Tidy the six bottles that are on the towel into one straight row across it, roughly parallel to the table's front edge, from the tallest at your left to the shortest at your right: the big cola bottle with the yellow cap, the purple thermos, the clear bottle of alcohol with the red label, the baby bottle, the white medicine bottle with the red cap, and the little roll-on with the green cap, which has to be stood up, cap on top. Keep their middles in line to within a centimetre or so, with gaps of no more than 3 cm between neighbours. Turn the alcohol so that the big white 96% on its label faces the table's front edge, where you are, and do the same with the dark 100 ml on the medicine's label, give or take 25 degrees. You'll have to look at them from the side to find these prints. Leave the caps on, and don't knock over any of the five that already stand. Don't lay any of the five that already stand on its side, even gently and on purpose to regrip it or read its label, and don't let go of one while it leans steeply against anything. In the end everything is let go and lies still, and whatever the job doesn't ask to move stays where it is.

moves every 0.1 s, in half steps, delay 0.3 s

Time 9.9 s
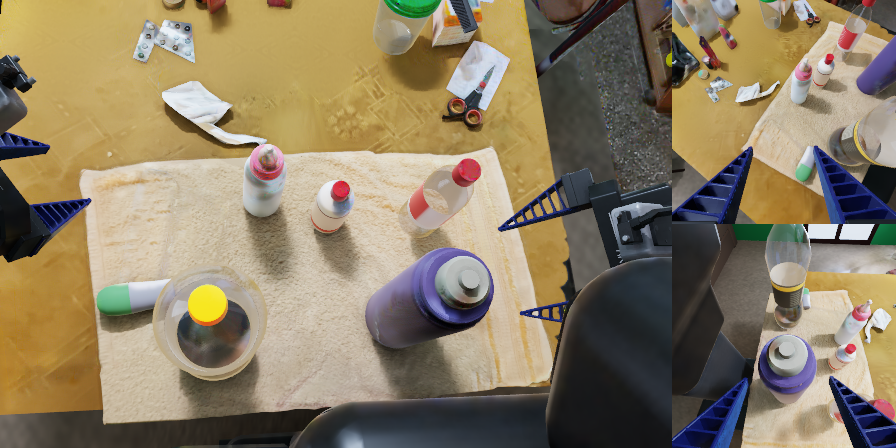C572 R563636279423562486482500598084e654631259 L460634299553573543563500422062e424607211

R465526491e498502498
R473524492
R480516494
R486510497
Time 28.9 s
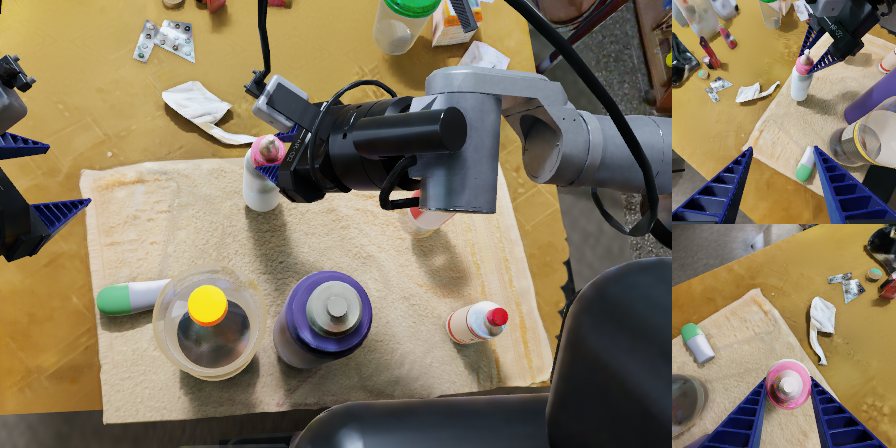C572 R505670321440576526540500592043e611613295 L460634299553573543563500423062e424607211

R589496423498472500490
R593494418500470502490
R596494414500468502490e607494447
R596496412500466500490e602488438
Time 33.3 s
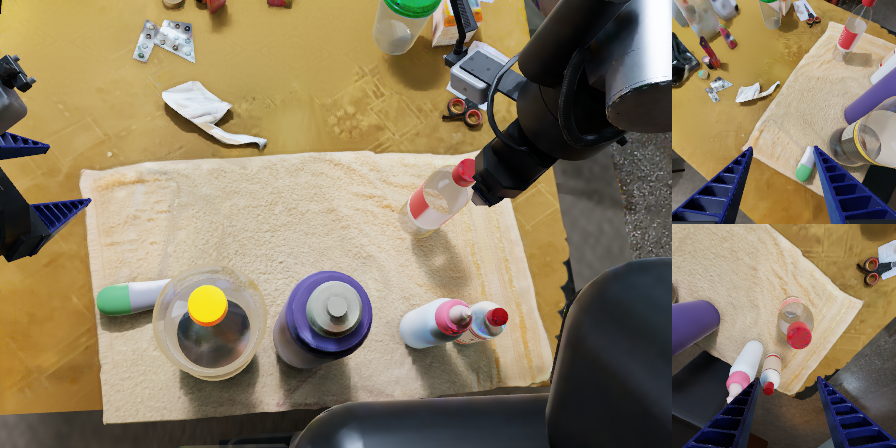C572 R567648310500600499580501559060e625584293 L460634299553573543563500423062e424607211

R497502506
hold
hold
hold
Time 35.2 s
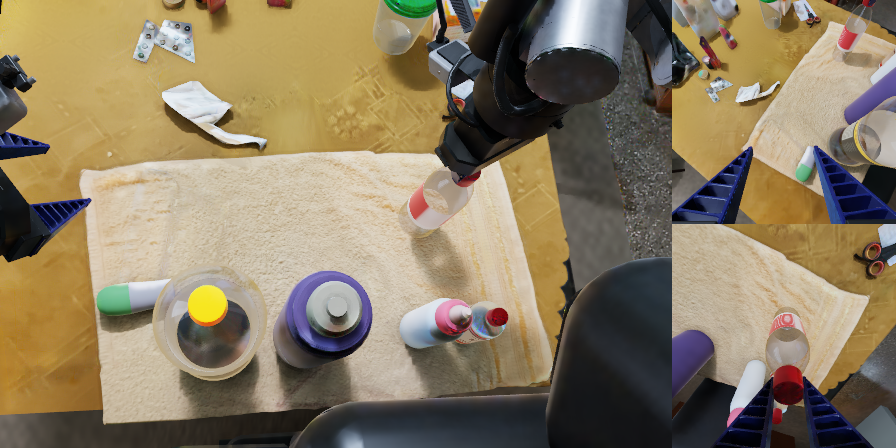C572 R565662315501600498586500551029e620586295 L460634299553573543563500423062e424607211

R502492500
R502482500
R500468500
R496460502
R498472502
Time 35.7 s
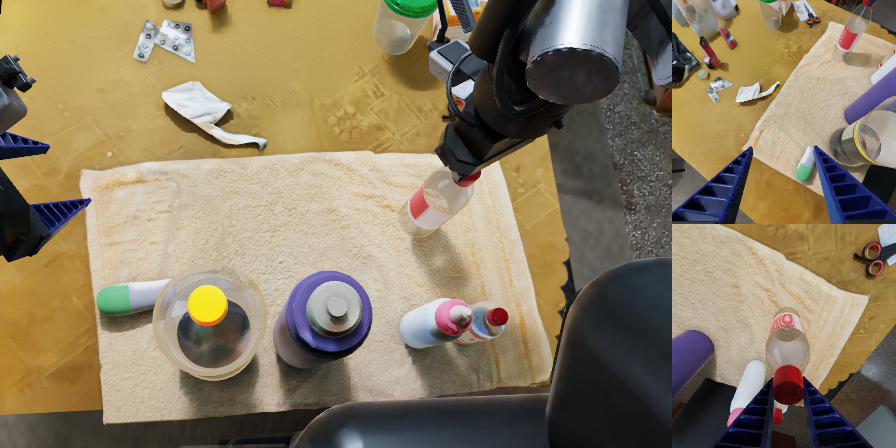C572 R566661314502600498586500551029e620585294 L460634299553573543563500423062e424607211

R500488502e500484496
R500496500e500488498
R500496500
R500496500
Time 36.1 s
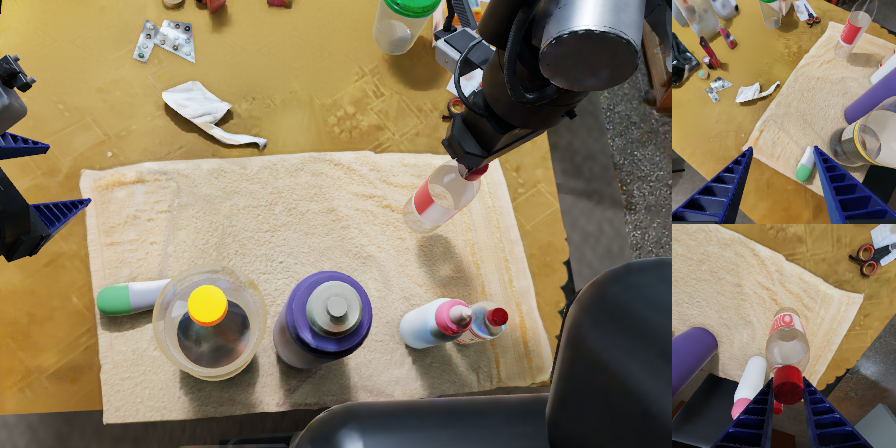C572 R566657314501600498586500551029e620583294 L460634299553573543563500423062e424607211

R498496500
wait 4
R493498487500510500490
R486498475500520500490
R470496449500534500490
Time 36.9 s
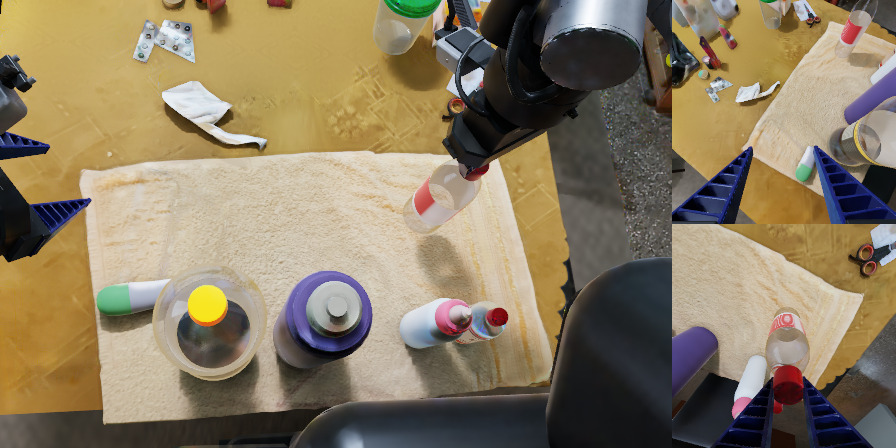C572 R566656315501600498586500551029e620581294 L460634299553573543563500423062e424607211

R460496432500548500490
R451494417500556502490
R447494411500562500490
R449494411500562500490
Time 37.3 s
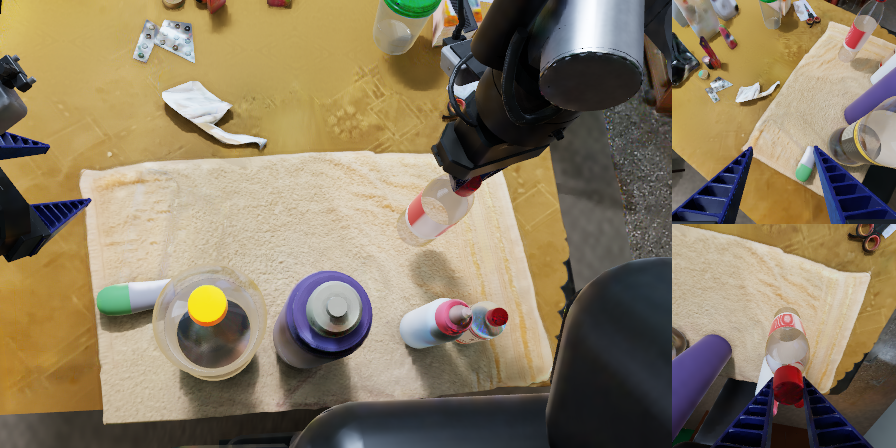C572 R560655305501600497597500525029e619579294 L460634299553573543563500423062e424607211

R455496418500560500490
R468498429500554500490
R473498435500548500490e484496503
R483500442500548500490e488502503
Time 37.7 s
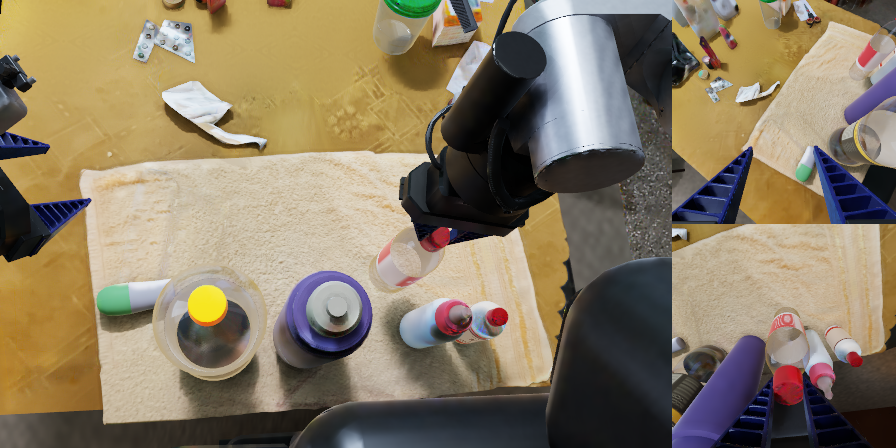C572 R550654288499600497597500476029e615576293 L460634299553573543563500423062e424607211

R487502445500546500490
R496514457500538500490
R501526466500530500490
R504534482500516500490
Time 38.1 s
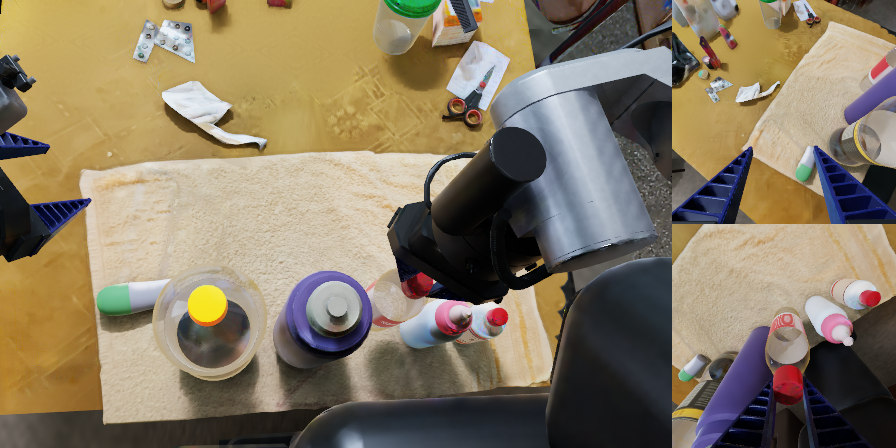C572 R546654276498600498581500442029e612574293 L460634299553573543563500423062e424607211

R501536492e497530512
R502532496e497532512
R503524494
R500512498
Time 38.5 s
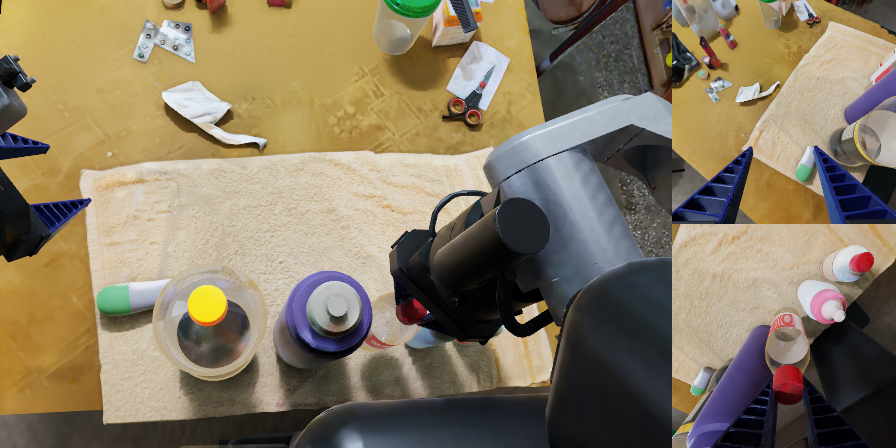C572 R545659272498600499572501431029e611574294 L460634299553573543563500423062e424607211

R500506498
hold
hold
hold
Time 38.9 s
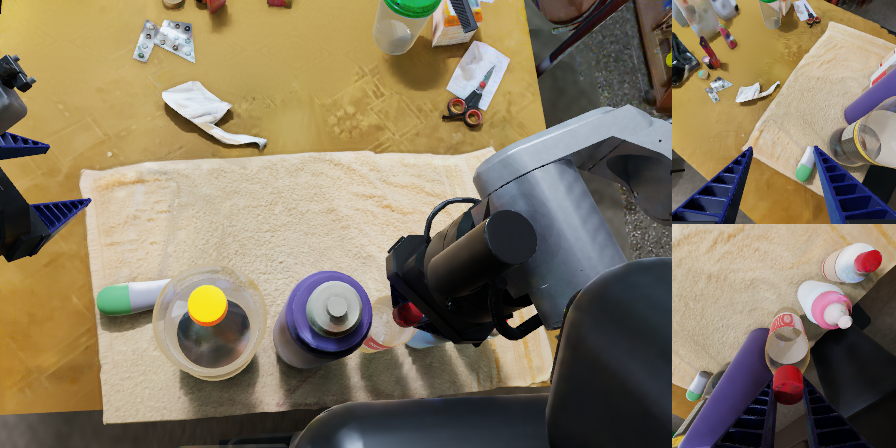C572 R546662272498600498573500431029e611578295 L460634299553573543563500423062e424607211

hold
R500502498500500500532
R500502498500500500532
R500500498500500500526
R500500500500500500507
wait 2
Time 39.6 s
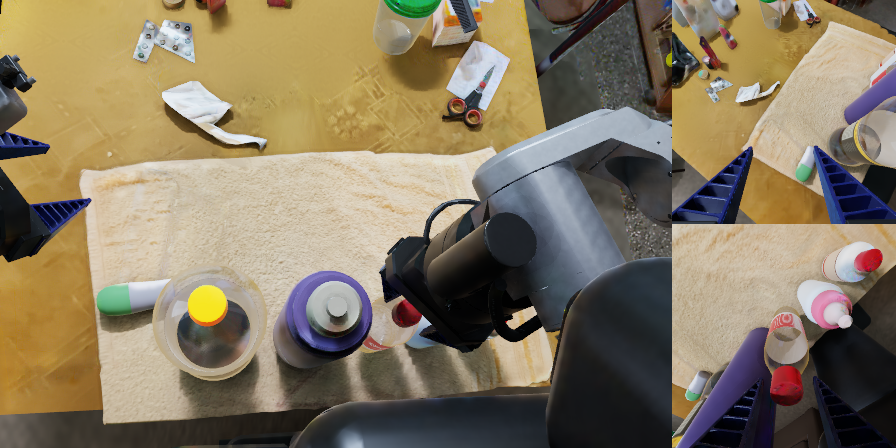C572 R546662271498600498573500431058e611578295 L460634299553573543563500423062e424607211

hold
R500484500 L493518491496492504510
R500468500 L485536485493482507510
R511456511502498498500 L473568468485462513506
R523452516504494496500 L466590455478446518500
R554462531508482495500 L468594447474438518500
